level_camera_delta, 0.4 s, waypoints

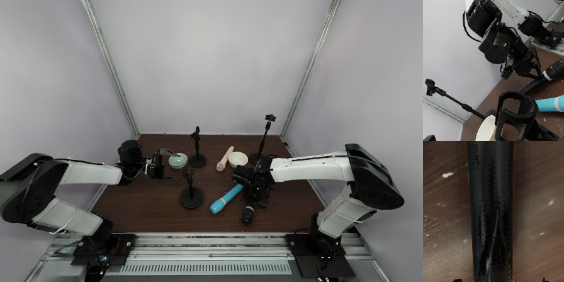R 196 614 331, 7 99 9, 90 -3 -43, 57. L -137 446 391, 99 1 -13, -9 78 -62, 91. Camera 670, 1 62 79, 100 -2 0

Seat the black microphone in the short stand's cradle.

R501544508501499501496 L500500500500500500501
